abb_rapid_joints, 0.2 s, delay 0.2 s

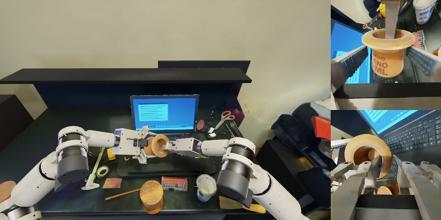R joints 154 -111 42 86 18 -85 -108, 537 -20 185, 51 54 -67, 6 -80 -60, 20. L joints -134 -100 147 -106 -17 80 36, 544 29 198, 40 -65 -65, -82 5 -56, 75. Base. Camera 168 -1 676, 79 -2 -61, -2 -100 0
T_ROB_R: MoveAbsJ [153.6,-110.8,41.8,85.5,17.9,-84.9,-108.4], vmax, fine, tool0;
T_ROB_R: g_MoveTo 20.4;
T_ROB_L: MoveAbsJ [-133.6,-99.6,146.8,-106.4,-16.8,80.3,36.0], vmax, fine, tool0;
T_ROB_L: g_MoveTo 75.1;
Set_base [0.0,0.0,0.0];

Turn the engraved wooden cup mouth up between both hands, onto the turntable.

T_ROB_R: g_MoveTo 0.4;
T_ROB_L: MoveAbsJ [-133.0,-100.6,146.3,-105.1,-16.2,79.8,36.7], vmax, fine, tool0;
T_ROB_L: g_MoveTo 75.5;
